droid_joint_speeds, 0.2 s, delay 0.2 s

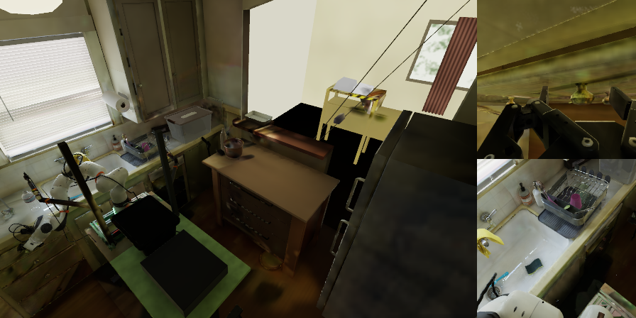R joints 16 81 58 -108 -146 120 -20, 257 654 35, 52 50 -69, 3 -82 -58, 74. Camera -1650 438 1621, 54 -62 -57, -75 -66 0

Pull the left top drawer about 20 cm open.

[-0.01, 0.01, 0.00, -0.01, 0.01, 0.01, 0.01, 0.12]
